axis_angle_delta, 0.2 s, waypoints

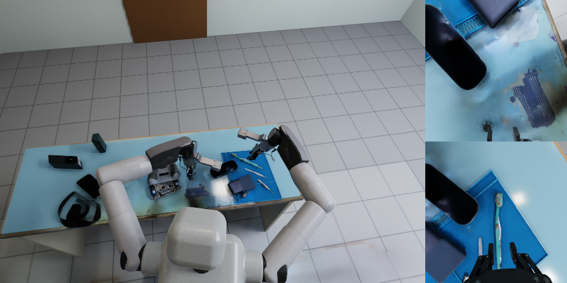R 556 -195 87, 13 32 -94, 93 -37 0, 26. L 437 96 49, -2 -5 -100, -98 18 1, 35. Camera -99 -23 1244, 53 2 -85, 8 -100 2

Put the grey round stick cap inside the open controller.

right position: 0.0 0.0 0.0; rotation: 0.16 0.77 -0.61 0.1; gripper: 2.7
left position: 2.7 0.1 -0.5; rotation: 0.67 -0.31 -0.67 4.1; gripper: 3.6
